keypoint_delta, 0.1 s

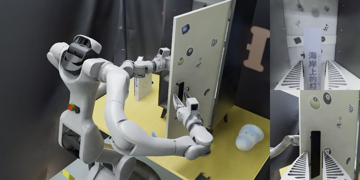R 220 882 1242, -16 0 99, 99 0 16, 44. L 304 918 1680, 83 11 55, 55 0 -84, 72. Camera 1404, 0 56 83, 100 0 0

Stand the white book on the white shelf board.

R500500500495501499504500501 L500500500502500496498500504
